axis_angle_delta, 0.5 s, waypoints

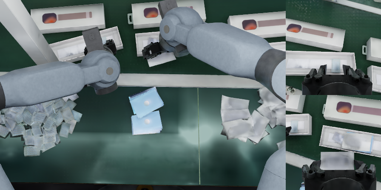R 544 -49 87, 9 13 -99, 29 -95 -10, 82. L 584 137 64, 53 10 -84, 28 -96 6, 42. Camera 148 -2 1265, 22 0 -97, 2 -100 0

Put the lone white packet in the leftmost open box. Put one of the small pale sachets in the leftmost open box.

right position: 3.0 10.6 -0.9; rotation: 0.89 -0.44 -0.09 5.8; gripper: 7.6
left position: -14.0 1.9 3.5; rotation: -0.21 0.49 -0.85 0.8; gripper: 4.2
